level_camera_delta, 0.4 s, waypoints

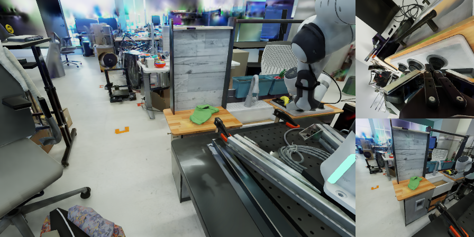R 754 451 959, 62 69 37, -75 39 53, 0. Camera 497, 0 49 87, 100 0 0

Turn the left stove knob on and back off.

R502500503499500501501
